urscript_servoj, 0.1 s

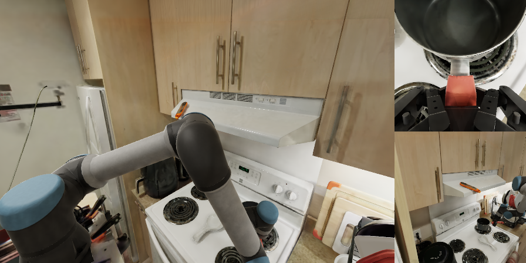R joints -220 -20 85 -160 -70 -76, 663 -266 89, 27 21 -94, 61 -80 0, 0. Camera 85 -496 836, 63 70 -33, 74 -67 -2
servoj([-3.8329, -0.3409, 1.4895, -2.7991, -1.2284, -1.3278])
rq_move(254)

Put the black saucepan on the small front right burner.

servoj([-3.8352, -0.3484, 1.4936, -2.7985, -1.2277, -1.3303])
